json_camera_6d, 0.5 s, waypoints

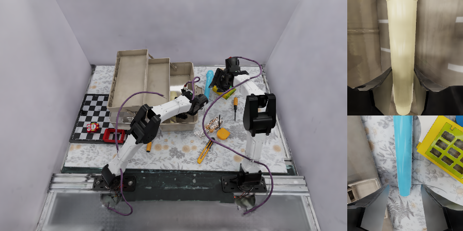R 231 -159 1091, -22 -8 97, 89 38 24, 51. L 0 -8 1067, -42 -8 91, 88 23 42, 32. Camera 947, -2 -52 -86
{"right": {"position": [0.231, -0.159, 1.091], "rotation": [0.388, -0.922, 0.011, 0.894, 0.379, 0.237], "gripper": 0.051}, "left": {"position": [0.000, -0.008, 1.067], "rotation": [0.240, -0.970, 0.027, 0.877, 0.228, 0.422], "gripper": 0.032}}

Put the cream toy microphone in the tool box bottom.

{"right": {"position": [0.231, -0.159, 1.091], "rotation": [0.388, -0.922, 0.011, 0.895, 0.379, 0.237], "gripper": 0.051}, "left": {"position": [0.002, -0.009, 1.066], "rotation": [0.235, -0.972, 0.021, 0.882, 0.222, 0.415], "gripper": 0.044}}
